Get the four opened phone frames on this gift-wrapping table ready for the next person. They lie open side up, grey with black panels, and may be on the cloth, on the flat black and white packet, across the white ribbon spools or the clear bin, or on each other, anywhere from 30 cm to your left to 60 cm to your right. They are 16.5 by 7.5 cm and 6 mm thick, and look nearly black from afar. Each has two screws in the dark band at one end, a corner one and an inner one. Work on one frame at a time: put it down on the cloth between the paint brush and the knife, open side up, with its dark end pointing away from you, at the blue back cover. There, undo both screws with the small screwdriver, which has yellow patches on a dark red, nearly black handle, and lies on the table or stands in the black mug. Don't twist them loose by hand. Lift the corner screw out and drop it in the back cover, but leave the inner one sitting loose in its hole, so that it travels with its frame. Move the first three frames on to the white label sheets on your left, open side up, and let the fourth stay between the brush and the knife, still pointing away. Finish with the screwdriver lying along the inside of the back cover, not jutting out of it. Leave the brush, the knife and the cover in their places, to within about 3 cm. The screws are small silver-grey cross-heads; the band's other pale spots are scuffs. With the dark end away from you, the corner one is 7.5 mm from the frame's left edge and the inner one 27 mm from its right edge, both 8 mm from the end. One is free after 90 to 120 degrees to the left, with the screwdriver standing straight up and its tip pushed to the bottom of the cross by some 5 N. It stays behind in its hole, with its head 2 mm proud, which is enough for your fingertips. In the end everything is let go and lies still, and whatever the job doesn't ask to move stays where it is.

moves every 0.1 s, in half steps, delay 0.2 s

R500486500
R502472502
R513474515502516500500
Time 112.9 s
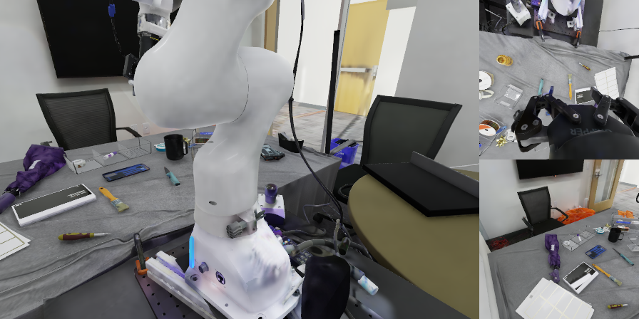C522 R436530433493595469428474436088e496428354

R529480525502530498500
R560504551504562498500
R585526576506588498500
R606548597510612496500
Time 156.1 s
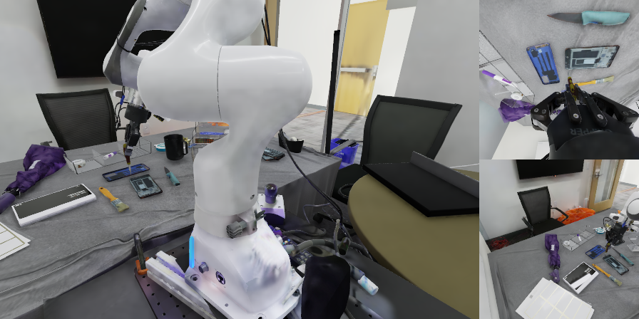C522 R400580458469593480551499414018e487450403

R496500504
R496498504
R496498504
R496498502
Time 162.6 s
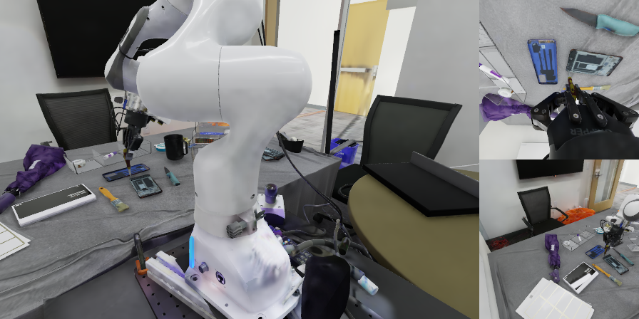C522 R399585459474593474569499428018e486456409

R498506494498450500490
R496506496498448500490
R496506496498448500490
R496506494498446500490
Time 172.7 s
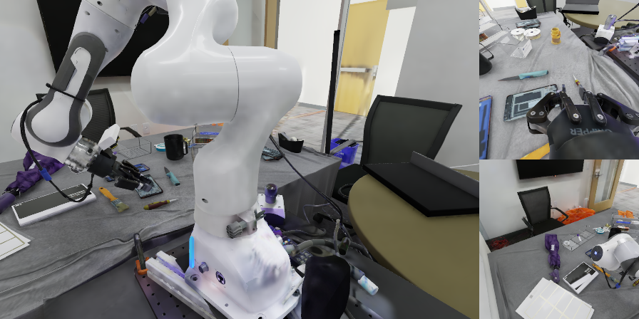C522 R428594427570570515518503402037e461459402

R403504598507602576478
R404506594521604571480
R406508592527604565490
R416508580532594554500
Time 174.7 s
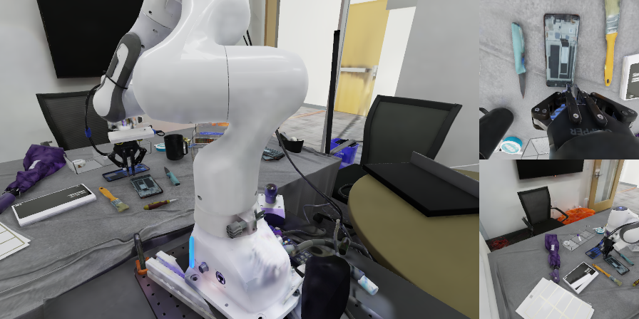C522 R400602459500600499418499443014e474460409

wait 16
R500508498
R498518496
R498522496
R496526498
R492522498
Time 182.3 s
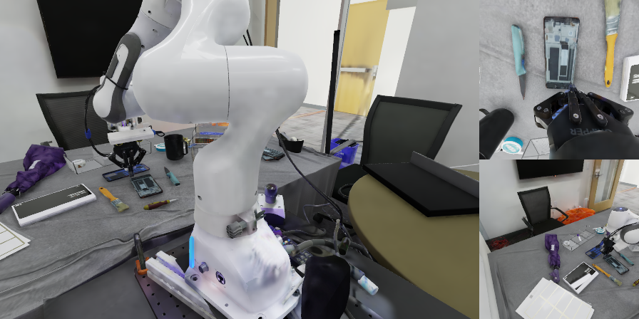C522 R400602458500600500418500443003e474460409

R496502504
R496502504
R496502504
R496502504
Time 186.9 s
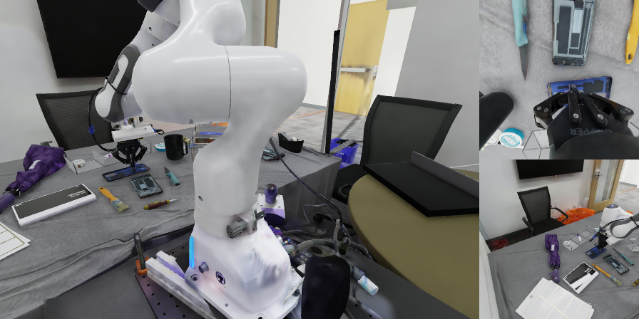C522 R395605475501600500418501443006e471471415

R523454469
R547444442
R570446415
R583450400
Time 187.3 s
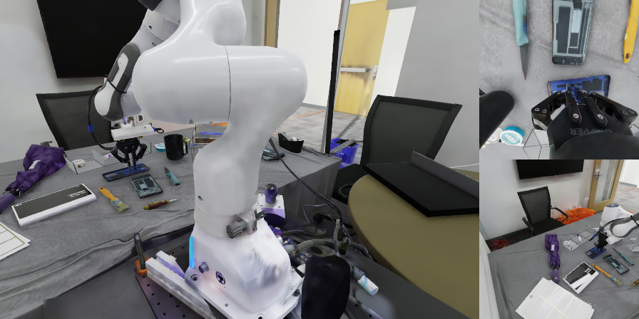C522 R395602474500600500418500443014e472468414

R591462388500502500500
R597472382
R593486388
R585494396
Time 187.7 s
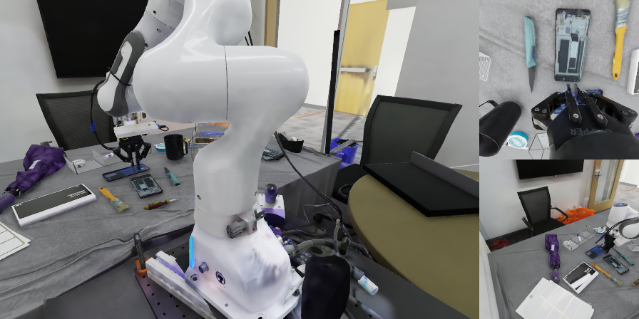C522 R405599462501600499418501443014e477459409

R564502425504502504540e512448451
R542506452504502504540e502468466
R525500475504502504540
R513494489504502502540
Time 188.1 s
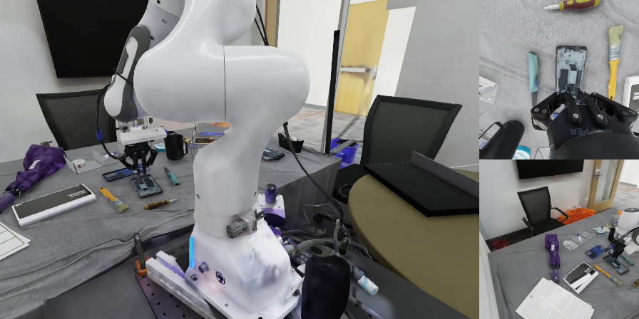C522 R414601450501600498418500443026e480453405

R506488494506500502540
R502486494506500502540
R502484494506500504535
R504484494506500502525
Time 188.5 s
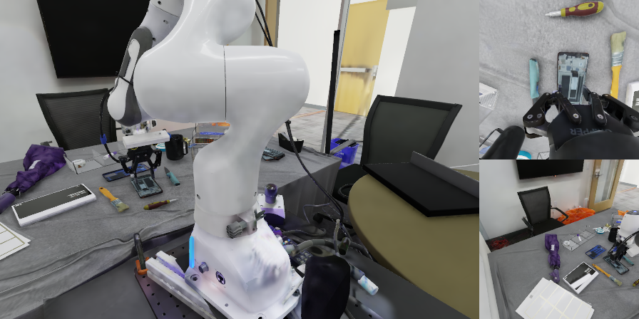C522 R416602449501600498418500443063e480452404

R506486496504502502516
R506488496502502500507
R502492496
hold
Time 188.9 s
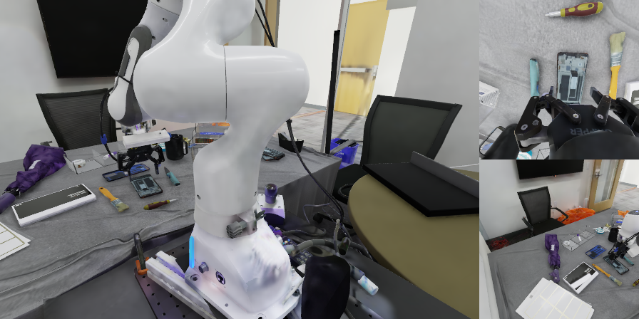C522 R416601449500600500417500444088e479451402

hold
R496504500
R496506500
R498504502
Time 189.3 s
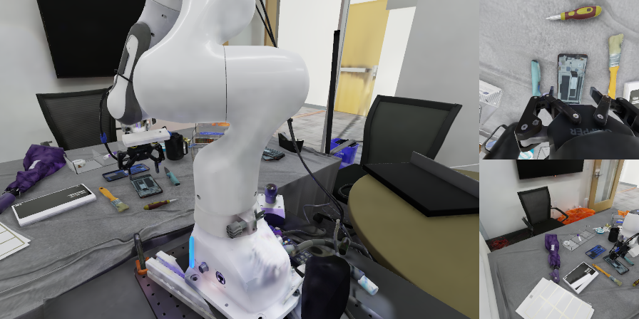C522 R416600448500600500417501444088e479450401

R498504502
R498504502
R498504502
R498504502
R498504502
R498504502
R498504502
R498504502
R498504502
R498502504
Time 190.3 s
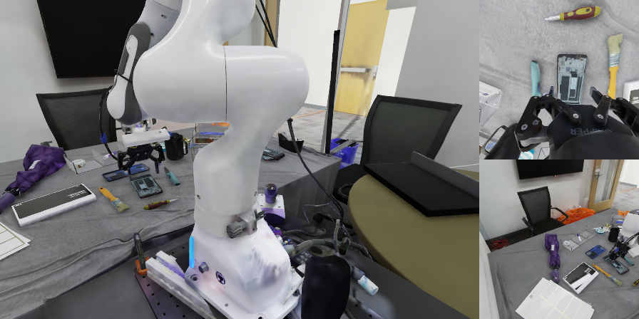C522 R416600448500600500417500445088e479450401

R498502504
R498500504
hold
hold
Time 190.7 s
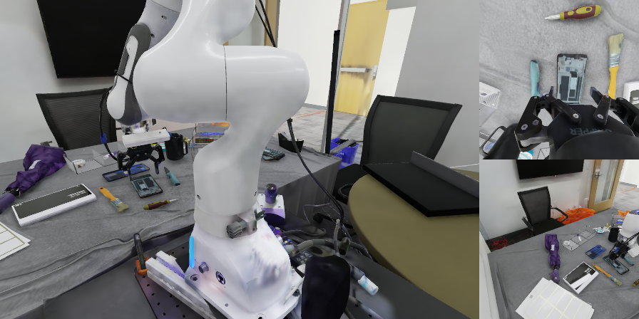C522 R416600448500600500417500444088e479450402

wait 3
R502512500
R502526498
R500540500
R498548500
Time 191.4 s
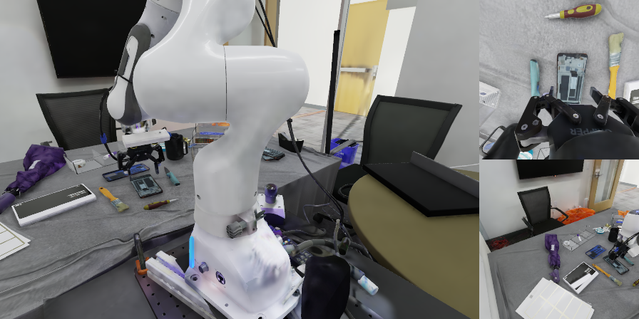C522 R416601448500600499417500444088e479451402

R494542502
R492532504
R492520506
R494510506
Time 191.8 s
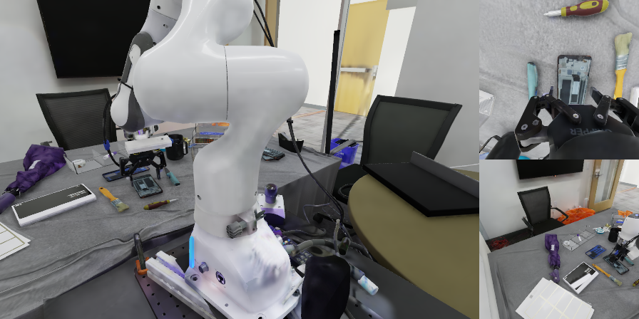C522 R417607447500600498417499444088e478454405

R494504506
R496502504
R496504504
R496504502
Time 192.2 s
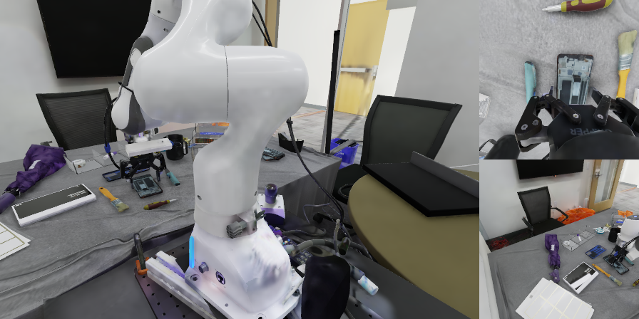C522 R417608448500600498417498444088e477455406

R496504502
R496504502
R498504502
R498506500
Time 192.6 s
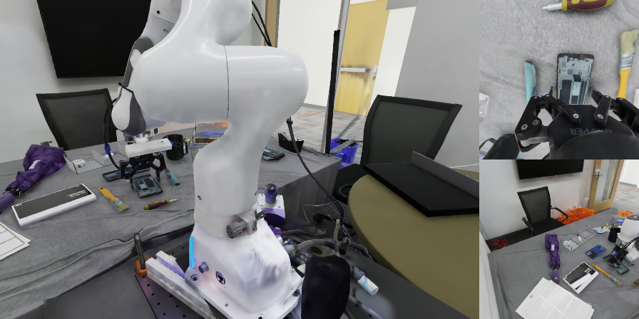C522 R416609448500600499418499443088e477455406

R498504500
hold
hold
hold
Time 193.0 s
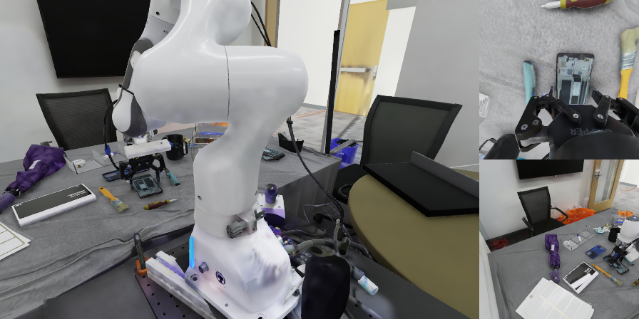C522 R416609448500600499417500444088e476456406

hold
R500500500500500500468
R500500500500500500468
R500500500500500500471
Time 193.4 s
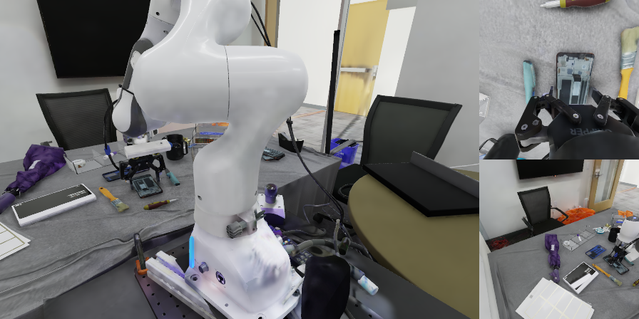C522 R416609448500600500417500444086e476456406

R500500500500500500481
R500500498500500500481
R500500498500500500481
R500484498
R500468498
R479440481500496500490
R460414464500494500490
R427404431500488498490
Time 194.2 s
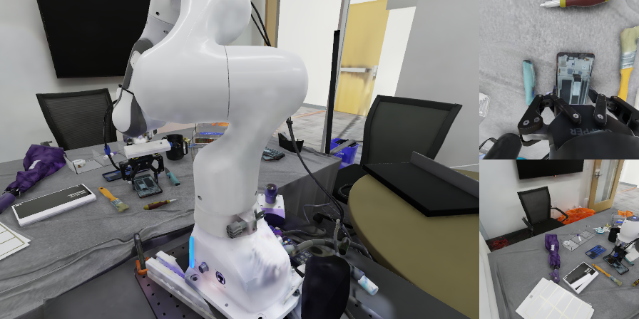C522 R415608448499600500417500444076e476455405

R406402402498484496490
R392424377498482494490
R382446364498482494490
R378466362498480492490
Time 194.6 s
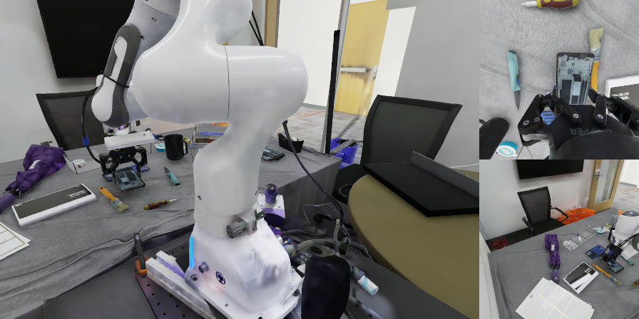C522 R398597438497600501422498437076e473451400

R374478368498480492490e424502456
R369484380498480494490e420514462
R361490384498482494490
R359496387496482494490
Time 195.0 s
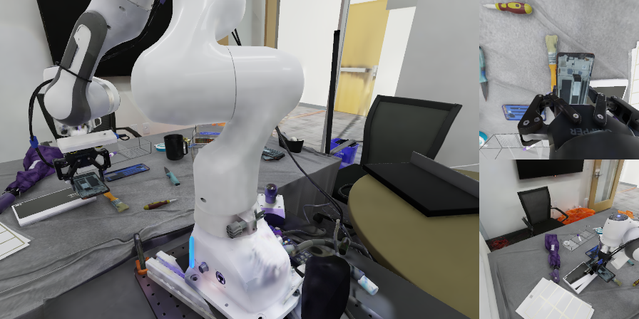C522 R377594417498600501430499429076e463451394

R357502387496482494490
R355504389496482496490
R351506389496482496490
R351506389496480494490
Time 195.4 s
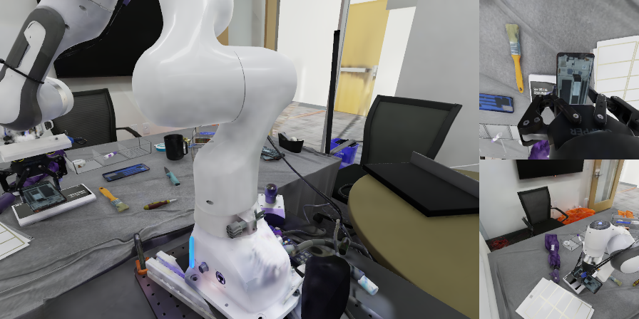C522 R356593398498600501438499421076e450456389

R349506391498480494490
R345504391498480494490e398592449
R345504391498480494490e397602439
R354506401498482494490
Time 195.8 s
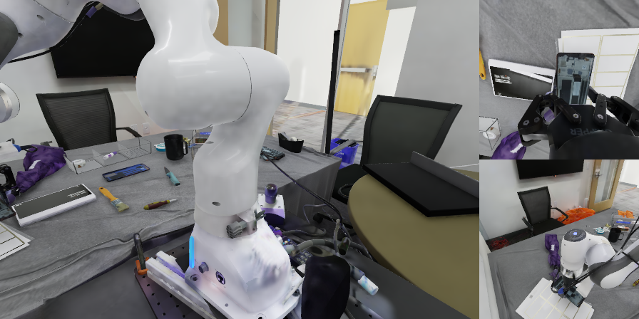C522 R334593380498600501447499415076e437466383

R366508408496482494490
R395530433496484494490
R422552456494486496490
R455570482494490496490
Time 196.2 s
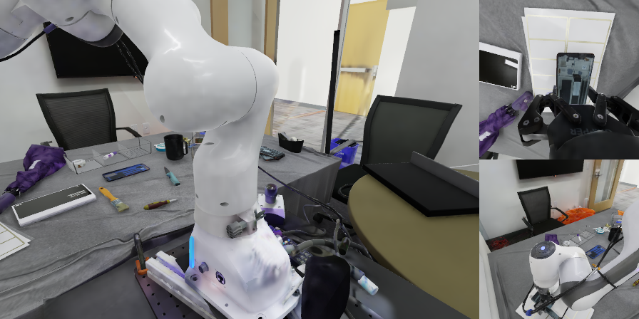C522 R314593363498600502454501411076e425478375

R476574499494492494490
R490558510496494494490
R493538512496494496490
R496518508498494496490
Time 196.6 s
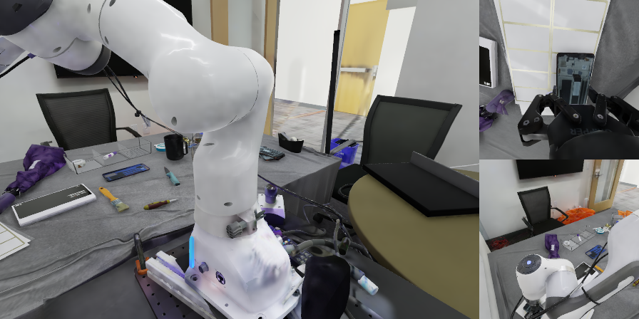C522 R309604360499600501455500410076e419489371

R496508506498494498490
R498502504498494498490
R500500502498494498490
R500500504498494498490
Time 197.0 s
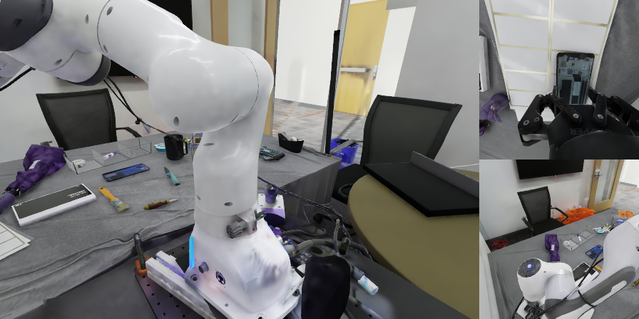C522 R308608361499600501455500411076e418494371

R500500504498494498490
R500498504498494498490
R500498504498494498490
R502498504498494498490
R502498504498494498490
hold
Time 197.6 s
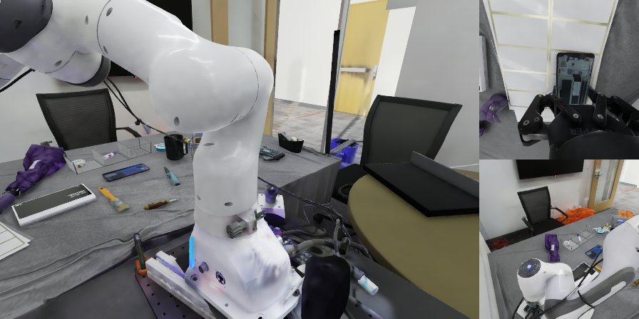C522 R308608361499600500456500410076e418494371

hold
R504500500
R504500498
R504500496
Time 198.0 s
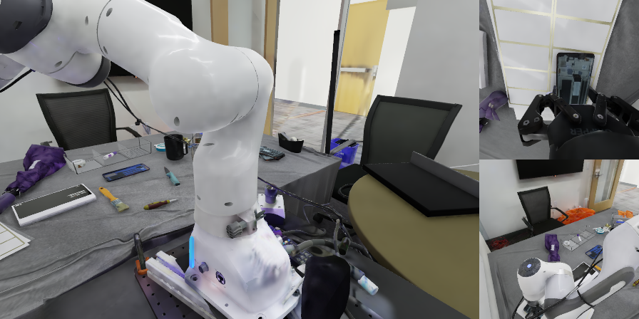C522 R308608361499600501458500409076e418494371

R504498496
R502498496
R502498496
hold
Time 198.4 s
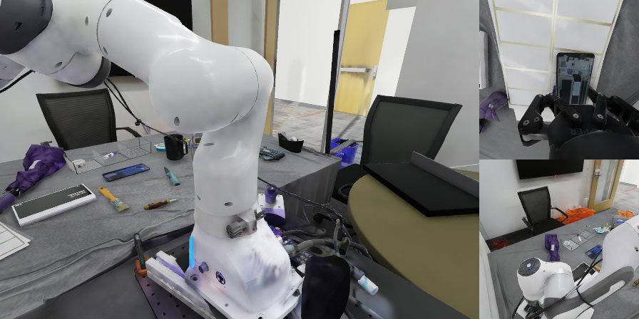C522 R308608361500600500458500409076e418495371

hold
hold
R500498500500500500514
R500496500500500500513
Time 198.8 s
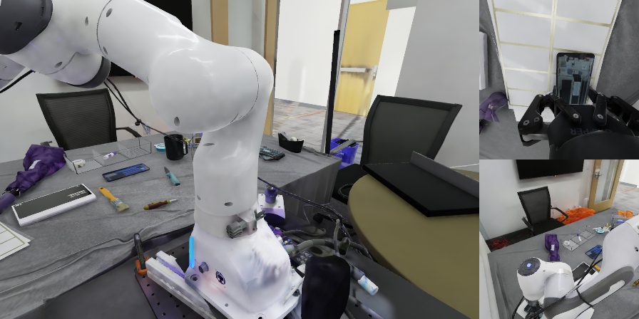C522 R308608361500600500457500409076e418495371

R500480500500500500513
R500466500500500500506
R506430500
R512400505502502498500
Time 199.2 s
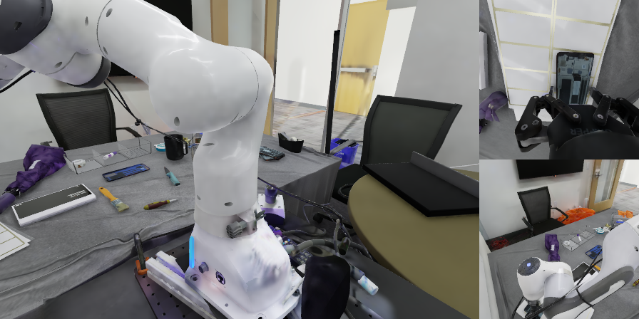C522 R308607361499600499457499410088e418493370

R541402526502514498500
R574418547500526498500
R624448580500544496500
R662470602500558496500
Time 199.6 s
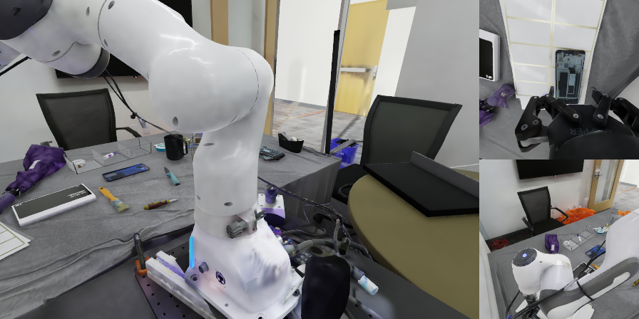C522 R307594363499600500454499411088e421486372

R685482613500568500500
R699484615502572500500e617344533
R707482614504574500500e620350513
R707476610504576500500
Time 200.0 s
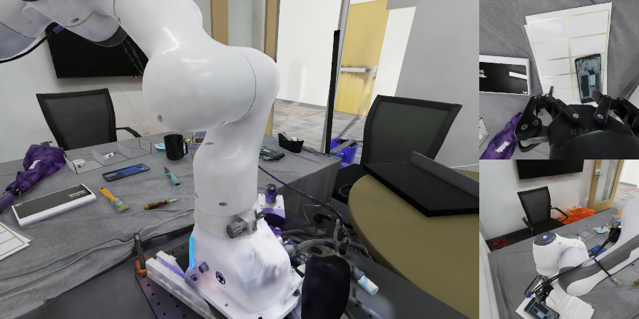C522 R325592379501600498430499428088e431471380

R703470605506576502500
R701470603506576502500
R697470603506576502500
R694472599504576504500
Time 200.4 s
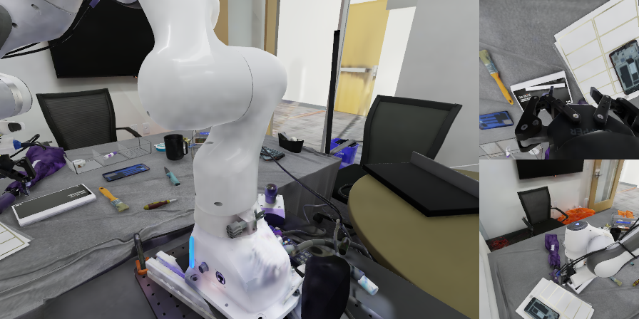C522 R351590398502600498409501458088e445456383

R688472599504576504500
R686474599504574504500
R682474598506574504500
R678474596506574504500e578446464
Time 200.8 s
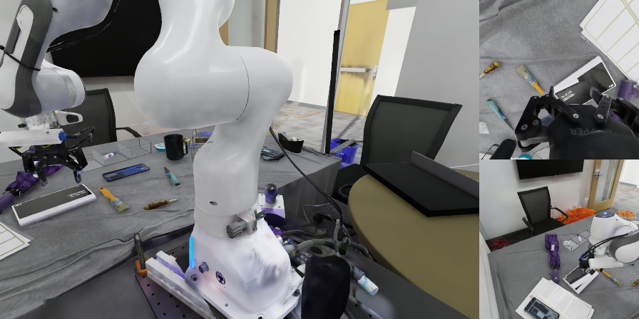C522 R377588417502600498400502493088e458446383

R674474596506574502500e572454465
R670474594506574502500
R666476594506574502500
R664478596506574504500
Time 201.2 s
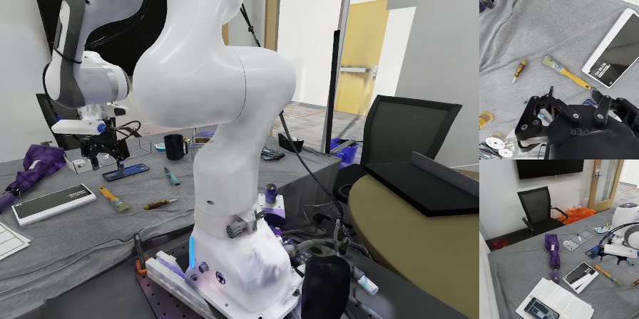C522 R403586434502600498404502529088e467441381

R664480598506574502500
R662482600506574502500
R660484599506574502500
R658486599504574502500
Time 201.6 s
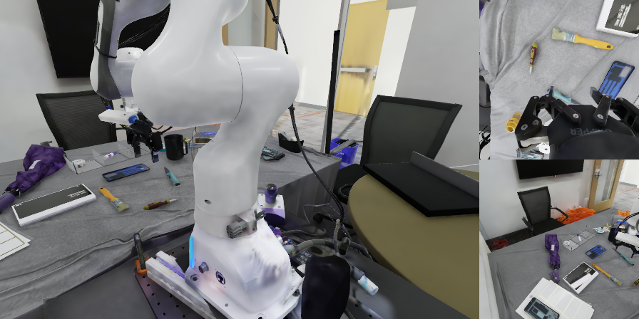C522 R427583452501600498421502562088e475438382

R656490601504574502500
R653492607502574500500
R651498611502574500500
R649504613500574500500
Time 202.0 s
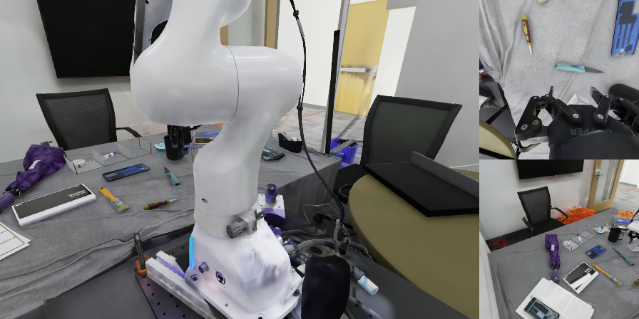C522 R453581468500600500449500586088e481438385

R649512617498574500500
R649516619496574498500
R651518621496574498500e508556584
R651520623496574498500e508564588
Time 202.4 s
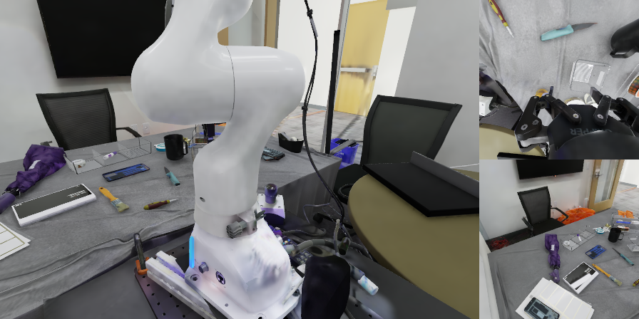C522 R477579484499600501483499598088e485441391

R650520625498574498500
R650522627498574498500
R652522629496574500500
R654524629496574500500
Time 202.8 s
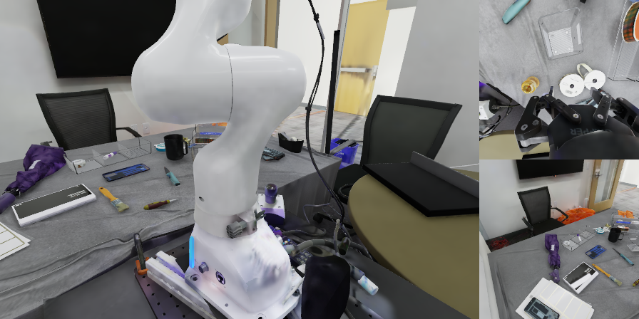C522 R500579501500600502519499598088e488449402

R647526623496570500500
R635528614496564498500
R606550593496552498500
R581572576496542498500
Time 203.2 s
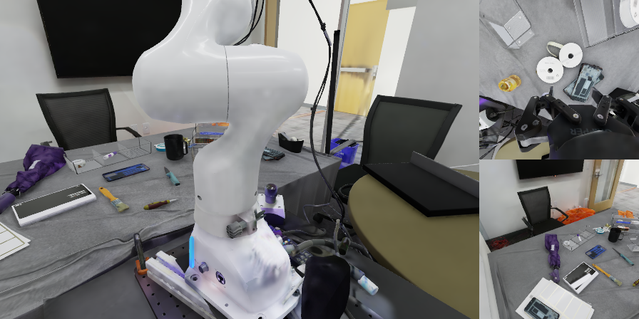C522 R522578517499600501551499586088e493460412

R548596550496528498500
R527612531498518498500
R513598517498510498500
R509578512500508500500
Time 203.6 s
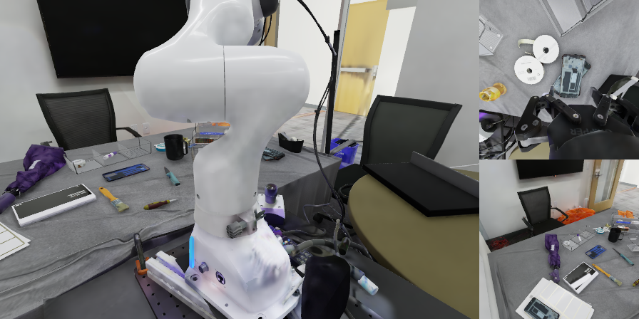C522 R531587525500600500563500578088e497472420

R509548514502508500500
R511526515504508500500
R511516513504508500500
R512512509504508500500
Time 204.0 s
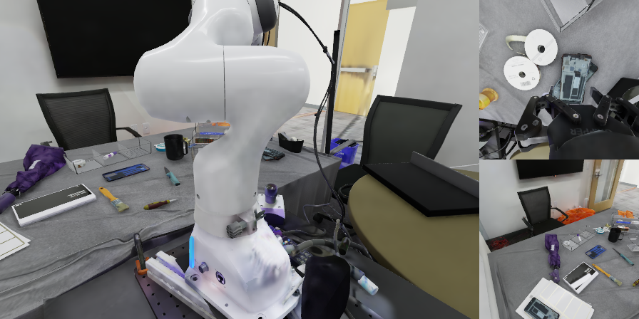C522 R531595526500600498563501578088e497478423

R512516507502508500500
R510516504502508500500
R510516504502506500500
R508514502
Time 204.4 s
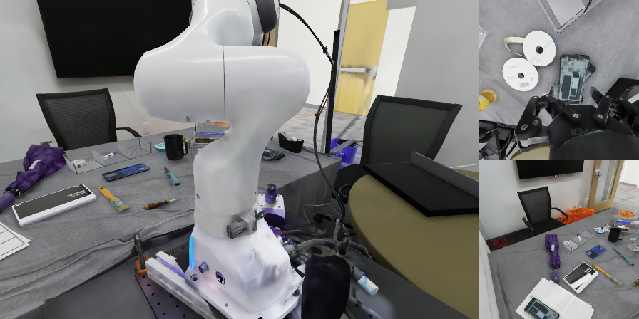C522 R531595526500600499564501577088e497479424

R506508502
hold
hold
hold
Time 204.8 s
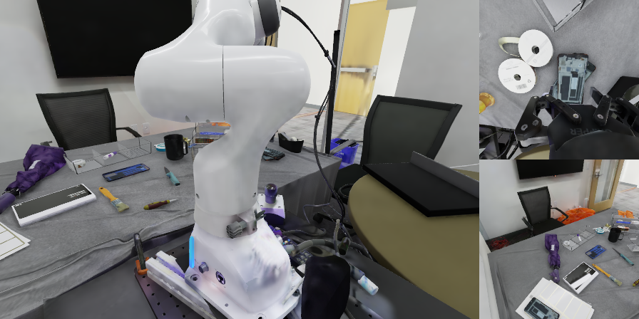C522 R532597527499600500566501575088e499480424

hold
R500498496
R500498496
R500500496
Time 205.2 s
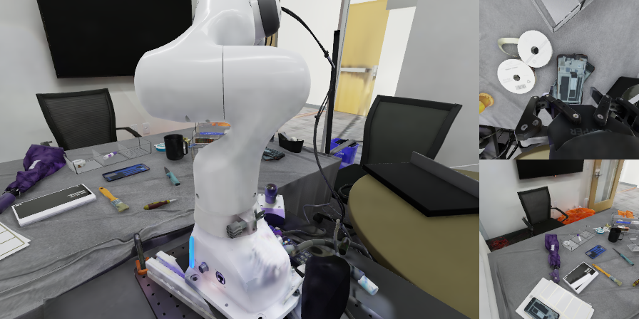C522 R532597527500600500565500576088e499480424

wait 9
R500512498
R500526498
R502540498
R502550502
R502544506
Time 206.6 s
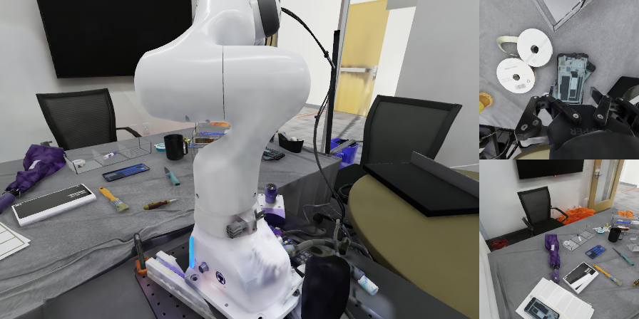C522 R532599526500600499565501576088e499481424

R501534512
R501520514
R501508518
R501504518
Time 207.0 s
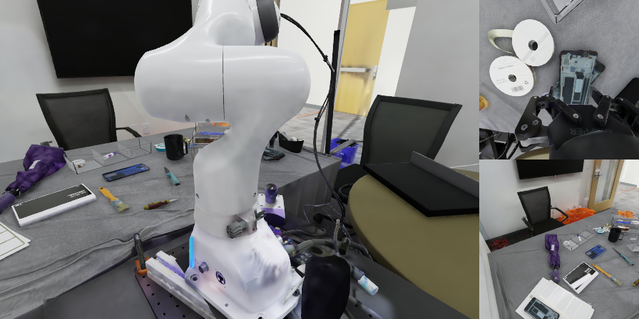C522 R532604525501600498565501576088e498483425

R501502518
R501504518
R501504518
R501506516
R501508512
R502508508
